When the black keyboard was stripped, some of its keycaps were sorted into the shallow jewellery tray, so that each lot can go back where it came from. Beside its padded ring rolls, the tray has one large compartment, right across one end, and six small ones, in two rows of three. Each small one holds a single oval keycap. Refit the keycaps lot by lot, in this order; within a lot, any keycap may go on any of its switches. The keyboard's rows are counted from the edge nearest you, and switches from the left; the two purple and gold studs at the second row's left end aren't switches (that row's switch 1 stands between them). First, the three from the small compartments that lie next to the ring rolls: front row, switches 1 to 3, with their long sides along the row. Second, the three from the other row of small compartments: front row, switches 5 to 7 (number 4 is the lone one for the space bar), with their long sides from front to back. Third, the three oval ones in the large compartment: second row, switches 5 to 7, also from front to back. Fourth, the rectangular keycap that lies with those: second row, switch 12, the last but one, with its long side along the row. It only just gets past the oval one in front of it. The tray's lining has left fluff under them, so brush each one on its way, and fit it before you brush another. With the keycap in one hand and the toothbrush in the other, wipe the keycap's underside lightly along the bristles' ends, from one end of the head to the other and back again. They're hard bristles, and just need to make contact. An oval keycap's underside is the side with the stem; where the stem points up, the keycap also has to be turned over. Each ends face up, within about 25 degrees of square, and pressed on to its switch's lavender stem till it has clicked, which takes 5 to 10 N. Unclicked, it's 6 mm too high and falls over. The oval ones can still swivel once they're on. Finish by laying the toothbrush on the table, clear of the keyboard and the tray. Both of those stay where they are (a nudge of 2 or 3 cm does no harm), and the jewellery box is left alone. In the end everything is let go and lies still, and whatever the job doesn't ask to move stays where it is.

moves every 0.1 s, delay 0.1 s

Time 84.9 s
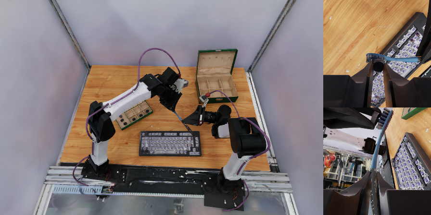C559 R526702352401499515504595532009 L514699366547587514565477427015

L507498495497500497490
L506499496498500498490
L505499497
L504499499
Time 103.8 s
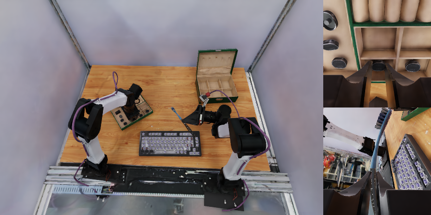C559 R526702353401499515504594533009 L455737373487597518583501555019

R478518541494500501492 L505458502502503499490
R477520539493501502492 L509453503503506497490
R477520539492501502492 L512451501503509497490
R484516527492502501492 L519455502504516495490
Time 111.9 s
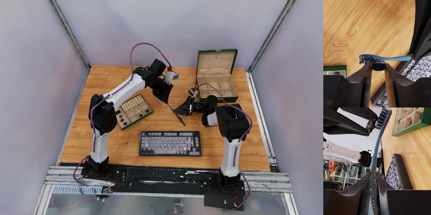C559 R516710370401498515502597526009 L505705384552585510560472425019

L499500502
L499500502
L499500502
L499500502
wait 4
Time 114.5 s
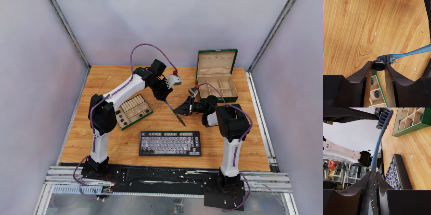C559 R516709370401498515502596527009 L503707388551585513529497404019

L500499498
L500499498
L500499498
L500499498
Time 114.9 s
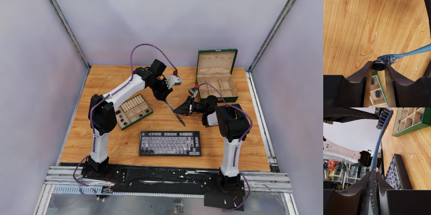C559 R516709370401498514502596527009 L503707388551585513528498404019

L500499498
L500499498
L500499499
hold
L501498500
L502499500
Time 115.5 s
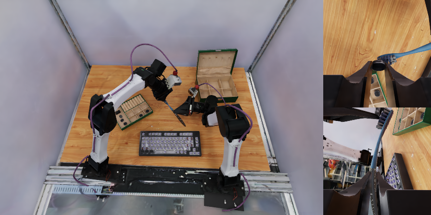C559 R516709370401498514502596527009 L502706388551585512528497404019

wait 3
L501501501501502499490
L501501502502503500490
L501501501502503500490
L501501501501503500490
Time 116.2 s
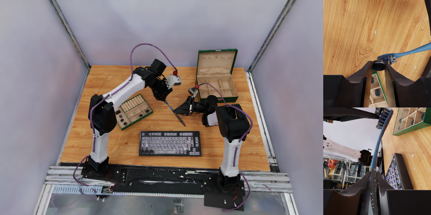C559 R516709370401498514502596527009 L502706388551585512527497404019

L502501499497496499490
L502501497493490498490
L503501495490485497490
L504501494487481496490
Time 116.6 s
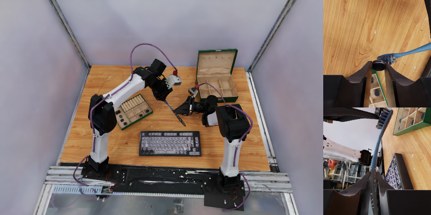C559 R516709370401498514502596527009 L502706388551585512529496405019

L504501493486479496490
L505500493485478496490
L505500493485477495490
L506500493485477495490
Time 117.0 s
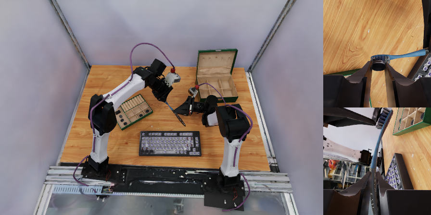C559 R516709370401498514502596527009 L503706386551585512545485412019

L506500494485477495490
L506500494485477496490
L505500496489483496490
L504500497492489497490
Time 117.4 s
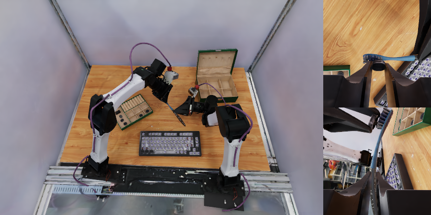C559 R516709370401498514502596527009 L505705384551585511561473426019

L503501499496494498490
L502501500497496499490
L501501500498497499490
hold
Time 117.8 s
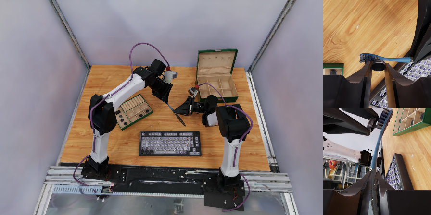C559 R516709370401498514502596527009 L505705383552585511565469431019

L501502501
L501502501
L501502501
L500502501
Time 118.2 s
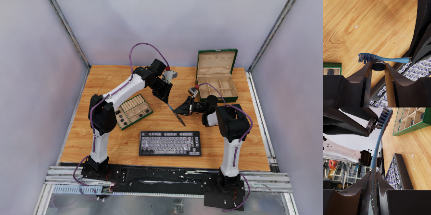C559 R516709370401498514502596527009 L505705383552585511566468432019

L500502501
L500502501
L500502501
L499502500
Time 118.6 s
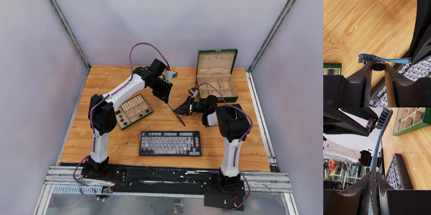C559 R516709370401498514502596527009 L506705384553584511566468432019

L499502500
L499502500
L499502499
L500502499499498500490
L501487496496491497490
L502471494495484493490
L502470493495485493490
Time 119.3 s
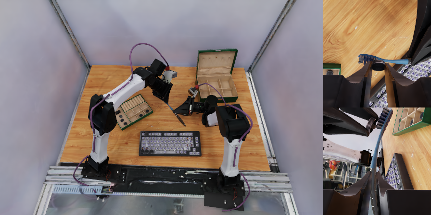C559 R516709370401498514502597526009 L506705384553584511568466435019

R513493503501503500492 L504476484500495496490
R526486506500507500492 L507481475505504498490
R536481508500509500492 L509486468508511500490
R546485507501511500492 L513489464510515502490
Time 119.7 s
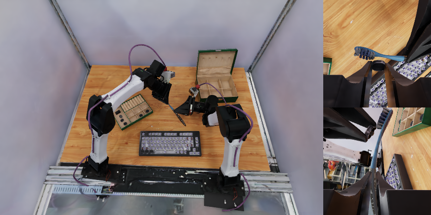C559 R518708371401498516503596528009 L506705380553584510572462442019

R549493505500512500492 L515490464513517502490
R545503500498510500492 L512491469514517503490
R530504497498506500492 L509493468515518503490
R515500495 L510493468517519503490
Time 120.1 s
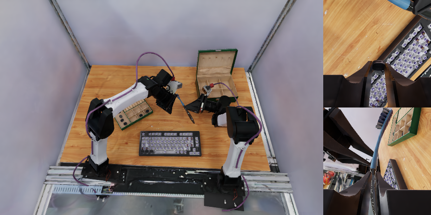C559 R532706375405498530507595529009 L510708367550586504563466430019

R506498495 L508492474515517502490
R501499493 L509492472515518503490
R501499494 L510493472516518502490
R501500494 L507493476515516502490
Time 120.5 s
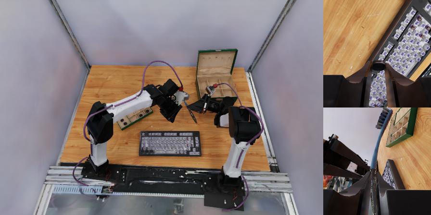C559 R535706375405497531507595530009 L513712356547588502551474418019

R501499495 L507494471515517503490
R501498497 L510493470515518502490
R502497499 L508492477514516501490
R502498500 L508493472514517502490
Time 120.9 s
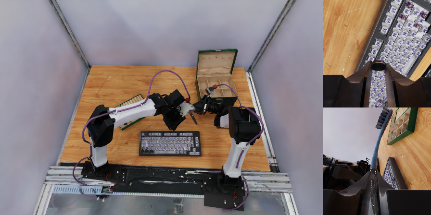C559 R535706373405498530507595529009 L516716346542591500538483409019

L508494472514518502490
L506493476513516502490
L507495472513517502490
L507496471514518502490
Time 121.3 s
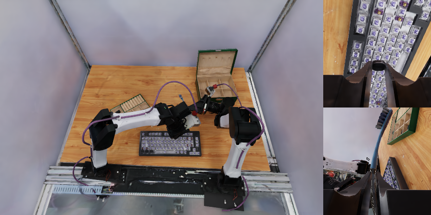C559 R534706373405498530507595529009 L518720336538592499522490403019

L506497476513515502490
L506498476512515502490
L506498482511513502490
L504501485510512503490
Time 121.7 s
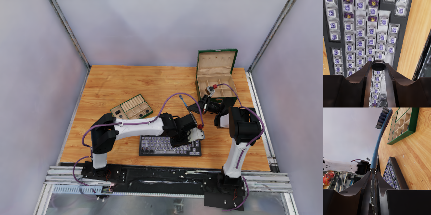C559 R534706373405498530507595529009 L520722326535594500507497400019

L503503488509510503490
L502504490508509503490
L501506494507506504490
L499507498506504504490
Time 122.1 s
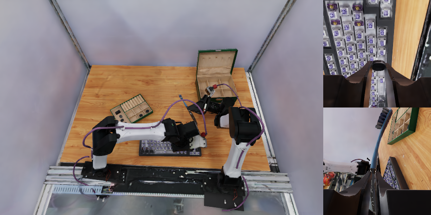C559 R534706373405498530507596529009 L521723321533594501498502400019

L499507500505503504490
L499507501505503503490
L499506500504503503490
L499505500504503503490
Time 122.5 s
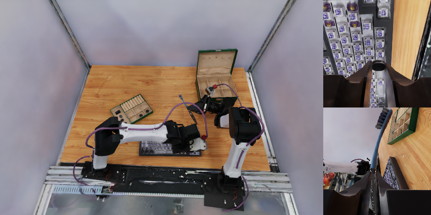C559 R534706373405498530507596529009 L521726321530595501496502400019

L500503499504503503490
L500501500504503502490
L500498500504503501490
L501496500504503501490
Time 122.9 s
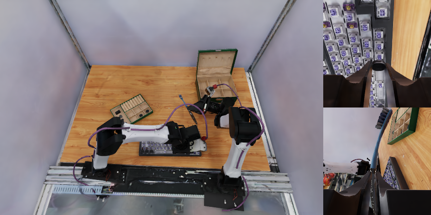C559 R534706373405498530507596529009 L521728320528596501496502400019

L501496500504503500490
L501496500504503500490
L501495501504502500490
L500496501503501500490
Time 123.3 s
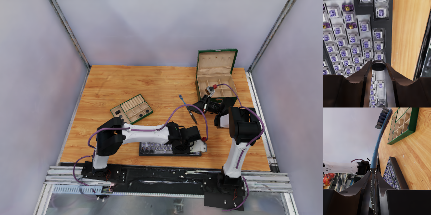C559 R534706373405498530507596529009 L521728320528596502494503400019

L500496502
L500496502
L500496501
L500496500
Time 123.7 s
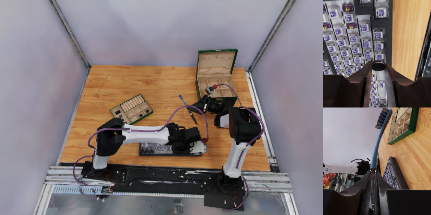C559 R534706373405498530507596529009 L521728320528596503493505400019

L500496500
L500496500
L500502499499500501490
L500507498499500503490
L500510499
L500514499500500502490
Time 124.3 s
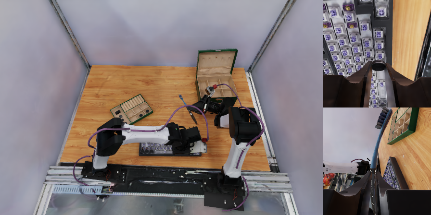C559 R534706373405498530507596529009 L521728320528596503493505400019

L495524498499500505490
L491531497499500507490
L486539496498500510490
L481543495498500512490
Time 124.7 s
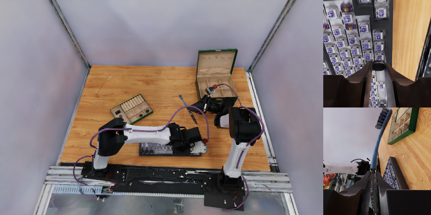C559 R534706373405498530507596529009 L520730320525597503493505400019

L477545497498499513490
L472552496497499515490
L472551495497499515490
L472545495497499515490
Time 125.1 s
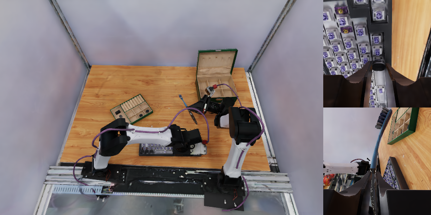C559 R534706373405498530507596529009 L520732320524597503492505400019

L481531497498499510490
L491516499499499505490
L495508500499499502490
L499500500500499499490
hold
hold
L499502500
L499502500
L499502500
L499502500
L499502500
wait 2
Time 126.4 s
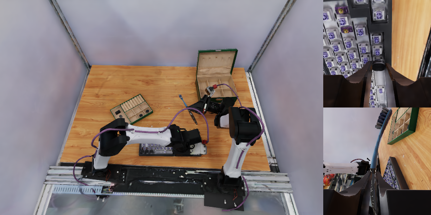C559 R534706373405498530507596529009 L520732320525597503493505400019

hold
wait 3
L499499500500500501514
L499497500500500501510
L499494500500500501509
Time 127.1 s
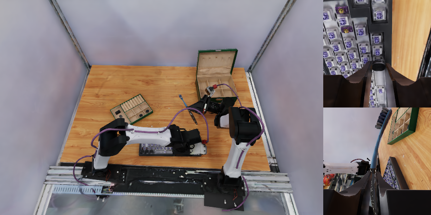C559 R534706373405498530507596529009 L520732320525597503493505400025

L499492500
L497478503499498501500
L495464505499495501500
L490462512499488499500
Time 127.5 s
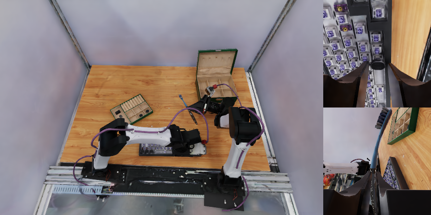C559 R534706373405498530507596529009 L520732320524597503493505400029

L486465519500481498500
L479474526500475498500
L474485530500472500500
L471494529499471501500
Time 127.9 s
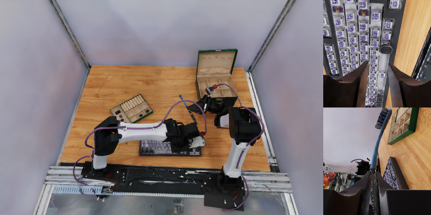C559 R534706373405498530507596529009 L517724324526596507509504401029

L471497527499471502500
L473495527499471500500
L476492528500471499500
L476491528500471499500
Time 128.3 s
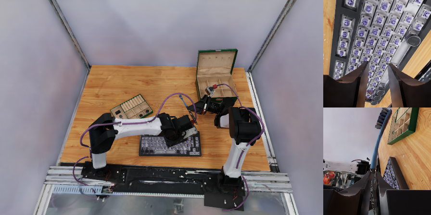C559 R534706373405498530507596529009 L509725331521597512536503407029

L477491528500471498500
L476493528500471499500
L474494527500471499500
L475493528500470499500
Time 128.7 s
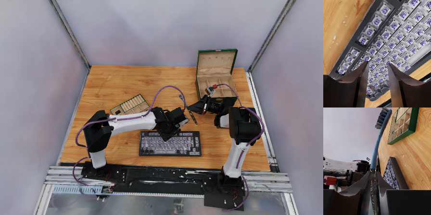C559 R535706373405498530507596529009 L502724339518597517560502420029

L475493527500471499500
L475493527500471499500
L474494526500471500500
L472494526500471501500
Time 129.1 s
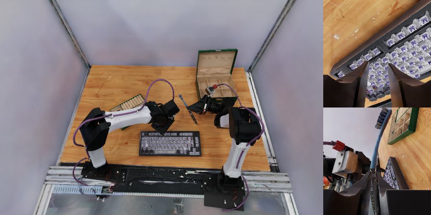C559 R535706373405498530507596529009 L496724347515597521580501440029

L472494526500471501500
L471494525500471501500
L471494525500471501500
L470494524499471501500
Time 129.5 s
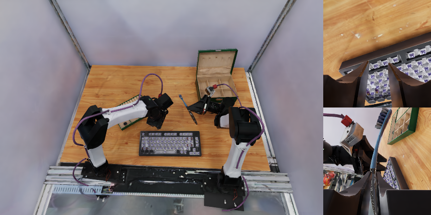C559 R535706373405498530507596529009 L490724355509597524593500464029

L470494524499471502500
L470494524499471502500
L471494525499471502500
L473494526500471501500
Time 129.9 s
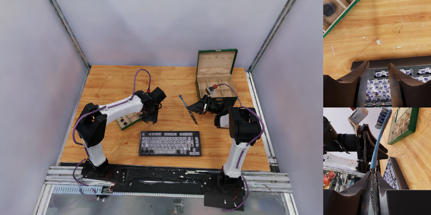C559 R535706373405498530507596529009 L482724362503597524600499492029

L474494528500471501500
L475495528500471502500
L475497528499471502500
L475500526498472503500
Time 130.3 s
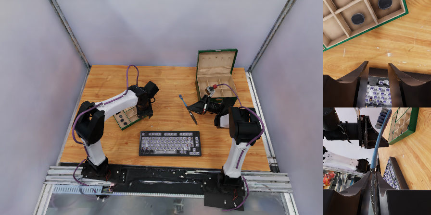C559 R535706373405498530507596529009 L475723370498597524598497520029

L475502523497475503500
L479501518498479503500
L483504514498484503500
L487506510498488503500
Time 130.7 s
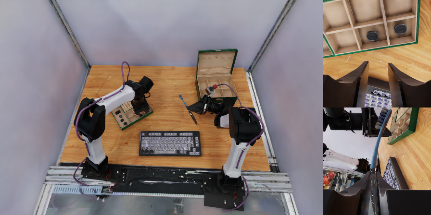C559 R535706373405498530507596529009 L470724376493597522591497542029

L489508509498491503500
L490508509499493503500
L491507509499493503500
L491508509499494503500
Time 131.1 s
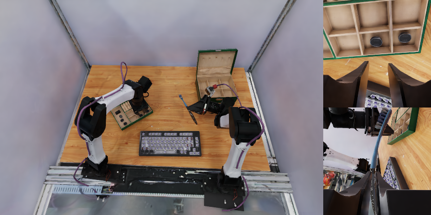C559 R535706373405498530507596529009 L468726377491598520587498549029

L490510510499493503500
L491509509499495503500
L492506508500496503500
L493504506500497503500
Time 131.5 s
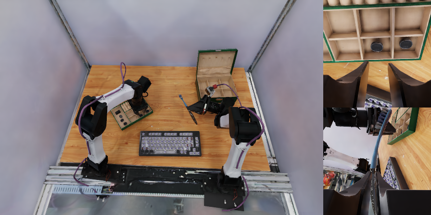C559 R535706373405498530507596529009 L467728378490598519585498553029

L493504505500498503500
L493504504499498504500
L493504504499498504500
L493503503499499503500
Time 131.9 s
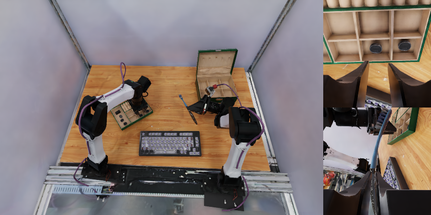C559 R535706373405498530507596529009 L467728379490597520584498554029

L495501503
L498497502
L500496501
L501497500
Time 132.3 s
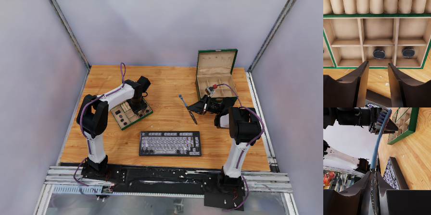C559 R535706373405498530507596529009 L465729380487597519583500555029

L501499499
L500500498
hold
hold
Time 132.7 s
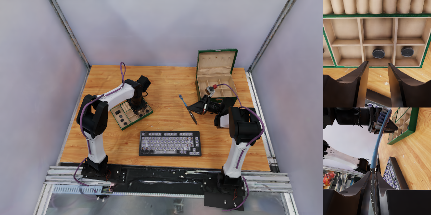C559 R535706373405498530507596529009 L465729380487597519583500555029

hold
L501503499
L500506499
L500509499
L500511498
L500512498
L500511498
L500510498
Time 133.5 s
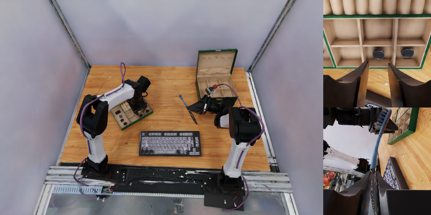C559 R535706373405498530507596529009 L465729380487597519583500555029

L500509498
L500508498
L500508497
L500507498
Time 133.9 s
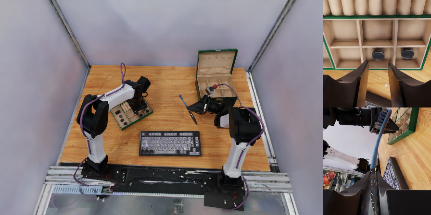C559 R535706373405498530507596529009 L465730380487597519583500555029

L500504499
L501502500
hold
hold
